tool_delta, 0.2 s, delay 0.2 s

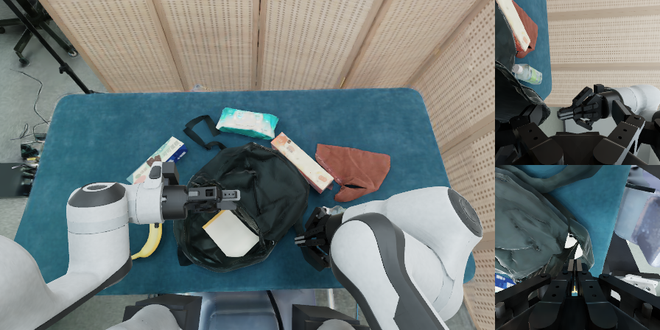R 124 636 71, -50 87 -2, 4 0 -100, 1. L -32 585 151, 99 12 6, 13 -99 -2, 85. Camera 856, -1 93 38, 100 1 0

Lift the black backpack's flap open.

R500500500500500500499 L551478552502498498500
